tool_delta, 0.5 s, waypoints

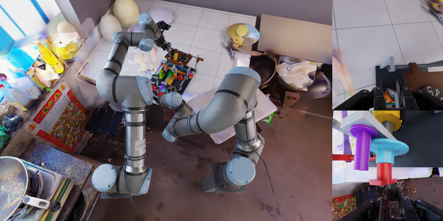R -75 1034 612, -34 83 45, 78 51 -36, 17. L -17 907 960, 37 90 22, 81 -20 -55, 27. Camera 1068, -2 89 47, 100 2 0

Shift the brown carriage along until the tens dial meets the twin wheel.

R500500500501500500483 L500508502501500500499
